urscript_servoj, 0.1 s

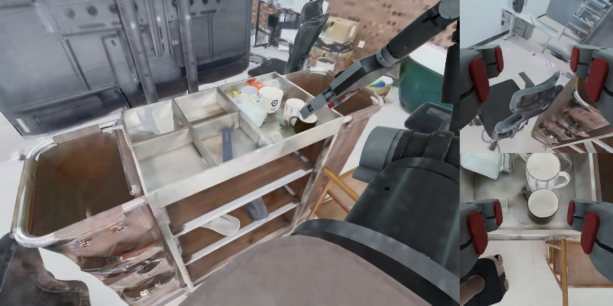R joints 71 -12 -7 -84 68 118 -12, 303 -741 514, 49 -16 -86, -30 -95 0, 106. L joints 0 -45 -51 -122 56 -62 158, 342 496 710, 94 0 -35, 12 -94 33, 106. Torso joints 184. Base. Head -45 45. Camera 57 -56 952, 50 -50 -71, -70 -71 1
servoj([1.2314, -0.2121, -0.1190, -1.4661, 1.1791, 2.0600, -0.2172]) # right
rq_move(0) # right
servoj([-0.0027, -0.7855, -0.8965, -2.1278, 0.9816, -1.0839, 2.7541]) # left
rq_move(0) # left
set_torso([0.184])
set_base([0.000, 0.000, 0.0000])
set_head([-0.7860, 0.7864])

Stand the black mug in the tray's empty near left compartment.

servoj([1.2317, -0.1973, -0.1366, -1.4316, 1.1853, 2.0043, -0.2268]) # right
rq_move(1) # right
set_base([0.000, 0.000, 0.0007])
